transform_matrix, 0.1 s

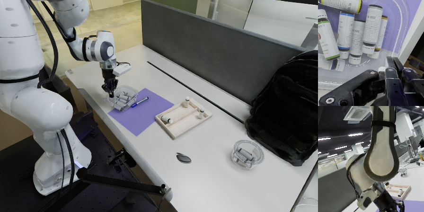R 329 239 100, -20 -19 -96, -85 -46 26, 0. Camera 43 -510 753, 47 54 -70, 75 -66 0
matrix: 0.488 -0.851 -0.197 0.329 -0.870 -0.456 -0.188 0.239 0.070 0.263 -0.962 0.100; gripper: 0.000

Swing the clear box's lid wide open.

matrix: 0.707 -0.703 -0.078 0.269 -0.705 -0.709 -0.007 0.279 -0.050 0.060 -0.997 0.114
